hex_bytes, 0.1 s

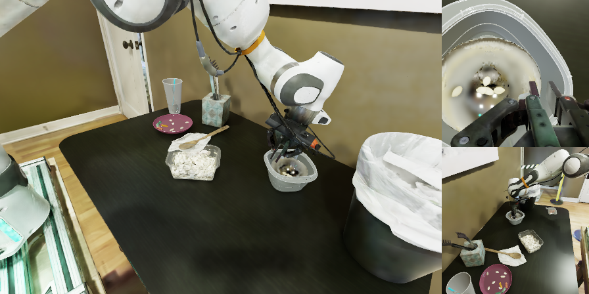R 213 436 597, -18 98 12, -78 -22 58, 16. Camera 519, 3 56 83, 100 -5 0

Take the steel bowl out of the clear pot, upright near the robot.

7FF7F982E80C8017FAD09
